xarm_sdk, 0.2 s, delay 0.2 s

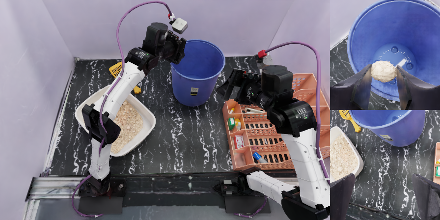R 251 -194 375, 82 31 -48, 13 -92 -38, 86. L 470 -28 339, 69 -61 -39, -66 -75 1, 33. Camera -182 27 972, 51 1 -86, 0 -100 -1
right.set_servo_cartesian([250.5, -194.2, 374.6, -141.9, -52.1, -23.9])
right.set_gripper_position(850)
left.set_servo_cartesian([469.5, -28.5, 339.4, 178.4, -67.1, -40.0])
left.set_gripper_position(326)

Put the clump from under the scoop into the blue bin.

right.set_servo_cartesian([250.6, -194.2, 374.8, -141.9, -52.1, -23.9])
left.set_servo_cartesian([505.1, -113.5, 289.3, 179.2, -70.4, -39.3])
left.set_gripper_position(0)
